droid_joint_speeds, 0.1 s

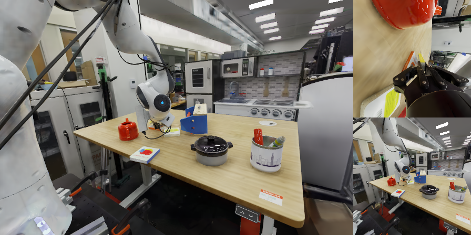R joints 0 30 6 -124 119 136 -68, 620 191 61, 54 71 -46, 28 37 89, 14. Camera -24 -431 331, 79 55 -28, 55 -83 -8

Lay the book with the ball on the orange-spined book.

[0.00, 0.00, 0.00, 0.00, 0.00, 0.00, 0.00, 1.00]
